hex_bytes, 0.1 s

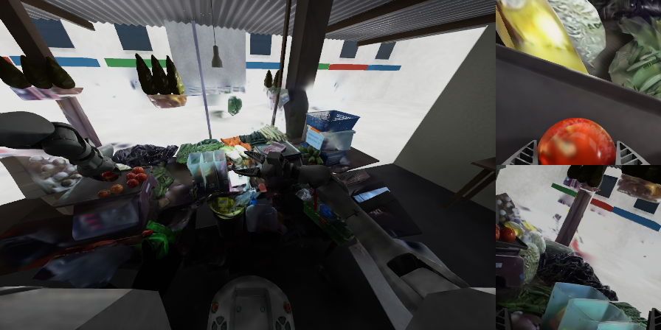R -30 351 561, -88 9 46, 39 -41 82, 104. L -675 425 541, -39 79 48, 78 0 63, 57. Base. Camera 722, 0 55 83, 100 0 0

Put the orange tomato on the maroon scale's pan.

8008008008008008001FE7EE80280A8008008008A2800800800
